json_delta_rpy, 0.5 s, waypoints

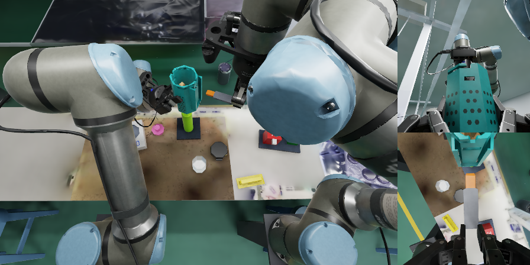R 341 -94 356, 0 0 -100, 92 -38 0, 21. L 400 49 326, -30 -63 71, -91 41 -3, 69. Camera 72 7 749, 41 1 -91, 0 -100 -1

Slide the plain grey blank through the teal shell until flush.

{"right": {"position": {"x": 8.9, "y": 19.3, "z": 7.1}, "rotation": {"roll": 0.0, "pitch": -0.1, "yaw": 0.3}, "grip": 0.00}, "left": {"position": {"x": 0.3, "y": 0.9, "z": 0.9}, "rotation": {"roll": 0.0, "pitch": -0.1, "yaw": 0.1}, "grip": 0.33}}
